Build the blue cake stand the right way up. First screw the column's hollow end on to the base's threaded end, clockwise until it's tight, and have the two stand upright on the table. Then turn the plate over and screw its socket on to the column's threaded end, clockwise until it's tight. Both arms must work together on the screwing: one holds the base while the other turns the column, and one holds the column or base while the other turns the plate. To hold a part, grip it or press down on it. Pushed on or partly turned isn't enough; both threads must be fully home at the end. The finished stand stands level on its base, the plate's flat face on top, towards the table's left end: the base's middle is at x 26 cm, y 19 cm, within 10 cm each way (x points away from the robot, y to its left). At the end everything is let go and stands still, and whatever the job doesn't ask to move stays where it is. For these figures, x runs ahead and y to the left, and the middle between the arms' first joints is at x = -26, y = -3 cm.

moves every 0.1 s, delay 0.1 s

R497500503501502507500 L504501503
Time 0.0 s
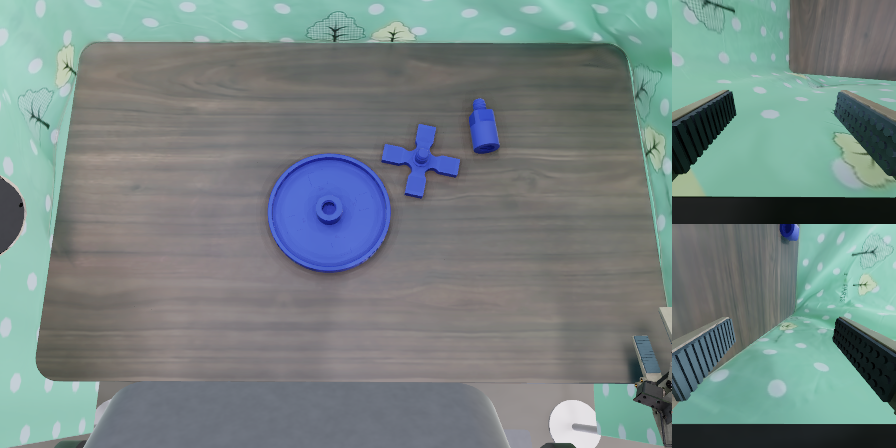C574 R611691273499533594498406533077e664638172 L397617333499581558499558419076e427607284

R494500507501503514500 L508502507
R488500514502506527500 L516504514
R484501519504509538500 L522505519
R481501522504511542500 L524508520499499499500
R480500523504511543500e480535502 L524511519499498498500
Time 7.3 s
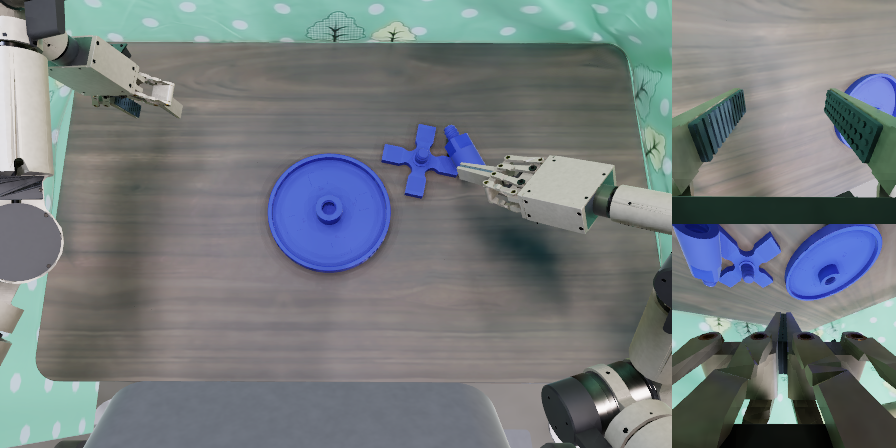C574 R549681322433561543435480427001e599683248 L439688348530595507595471485064e426628282

R511514506499508494533
R515519508499512491520
R516522509499513490530
R517523509498513490520
R517522508498513490522
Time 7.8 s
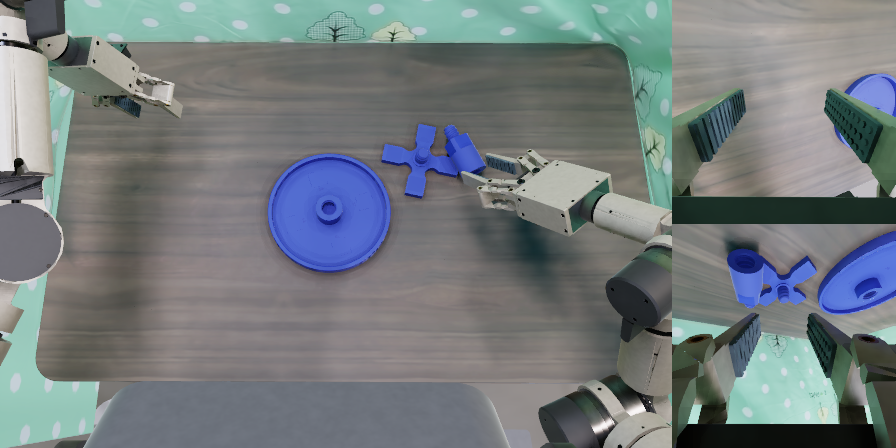C574 R557690327452570553420490442046e597684244 L439688348530595507595471485064e426628282

R517521508498513490511
R511516506498509493507
R506510504499505496500e505501499
R503505501500502498500e506501499
R502502500
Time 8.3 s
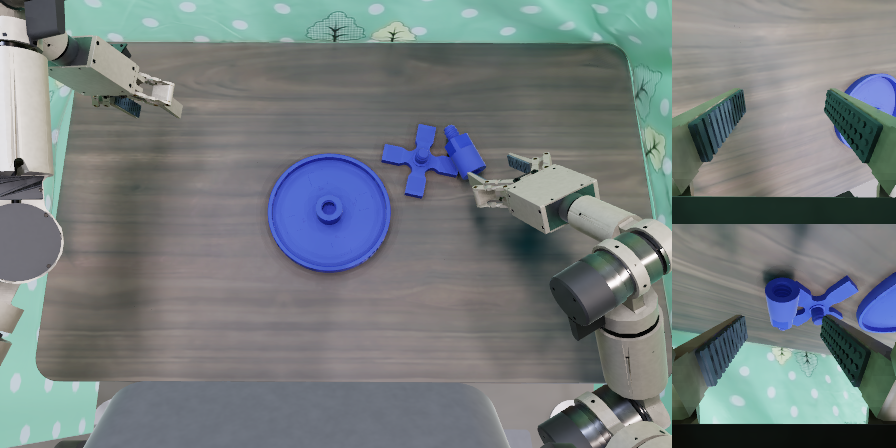C574 R563698330471576558410499456061e597684242 L439688348530595507595471485064e426628282

hold
hold
R499504502
R498508504
R496516509
R494523513500501500500
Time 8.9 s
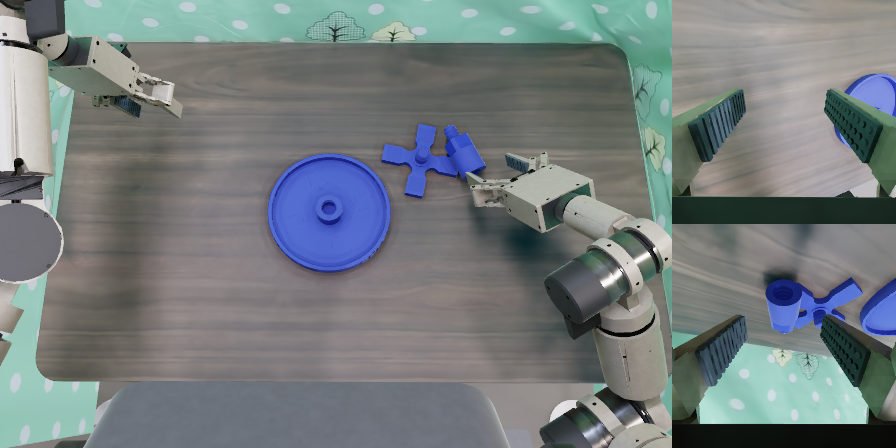C574 R562701332471576558410500456061e597685241 L439688348530595507595471485064e426628282

R494525513
R493526513
R495520510
R497514507
R499506504499500500460
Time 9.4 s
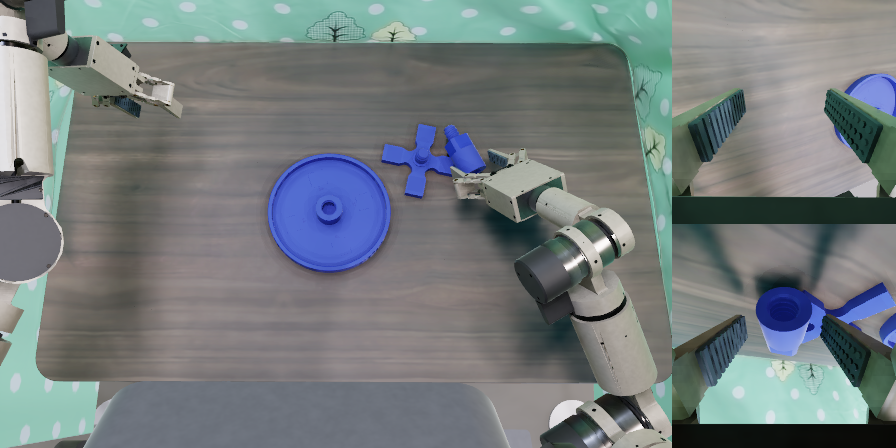C574 R559713338472576558410500457061e597686240 L439688348530595507595471485064e426628282

R500501500499500500460
R500500500500500500460
R500501500500500500460
R500500500500501500460
R500500500500500500460
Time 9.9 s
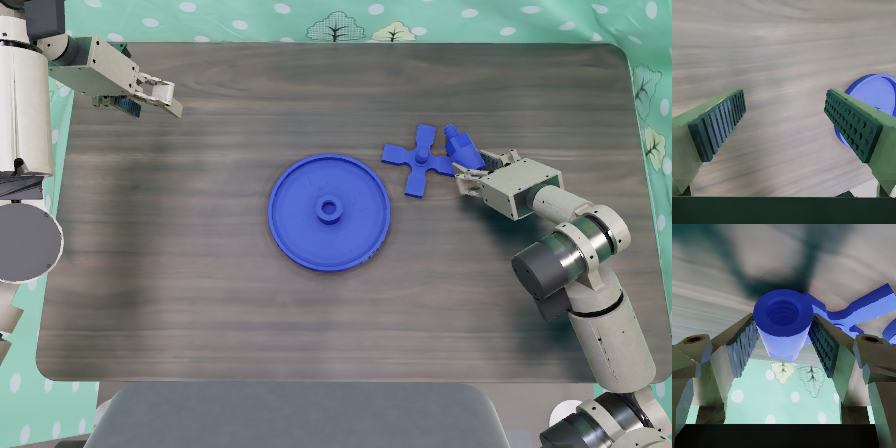C574 R559713339472576558410499457042e597685240 L439688348530595507595471485064e426628282

Re505500501
hold
hold
hold
hold
